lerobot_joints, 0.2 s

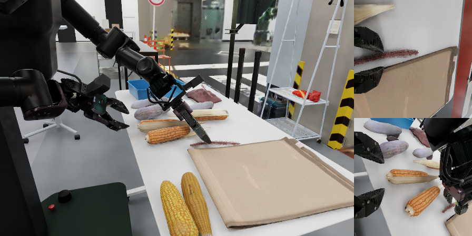R joints 46 -21 28 -134 -42 8 -27, 244 -41 67, 75 30 -59, -11 -82 -56, 56. L joints -50 3 -79 -67 88 16 38, 507 -193 18, 55 -43 -72, -31 -90 30, 32. Camera 189 -874 426, 26 88 -40, 96 -28 0
{"right_j1.pos": 46.4, "right_j2.pos": -21.1, "right_j3.pos": 28.3, "right_j4.pos": -134.2, "right_j5.pos": -41.6, "right_j6.pos": 8.0, "right_j7.pos": -27.4, "right_grip.pos": 60, "left_j1.pos": -49.5, "left_j2.pos": 2.9, "left_j3.pos": -79.0, "left_j4.pos": -66.6, "left_j5.pos": 88.4, "left_j6.pos": 15.9, "left_j7.pos": 38.4, "left_grip.pos": 34}

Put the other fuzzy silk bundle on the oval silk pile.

{"right_j1.pos": 46.4, "right_j2.pos": -21.1, "right_j3.pos": 28.3, "right_j4.pos": -134.2, "right_j5.pos": -41.6, "right_j6.pos": 8.0, "right_j7.pos": -27.4, "right_grip.pos": 59, "left_j1.pos": -49.4, "left_j2.pos": 2.4, "left_j3.pos": -79.4, "left_j4.pos": -65.1, "left_j5.pos": 88.2, "left_j6.pos": 15.8, "left_j7.pos": 37.7, "left_grip.pos": 34}
